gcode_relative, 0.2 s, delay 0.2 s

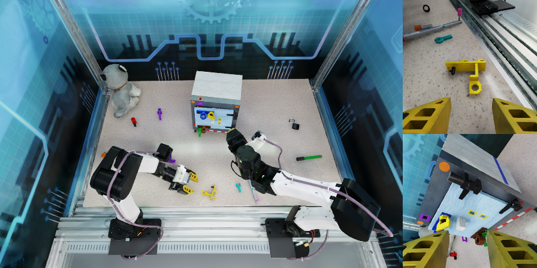R 310 -83 209, 96 17 -21, -10 -51 -86, 33. L 160 77 43, -29 -87 -39, -94 33 -3, 38. Camera -151 34 984, 51 1 -86, 0 -100 -1

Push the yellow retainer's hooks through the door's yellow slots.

T1 G91 G1 X-5.3 Y-13.2 Z-1.0 A-6.3 B1.0 C5.1 S33.3
T2 G91 G1 X-0.8 Y0.4 Z0.2 A0.0 B0.0 C0.0 S38.1
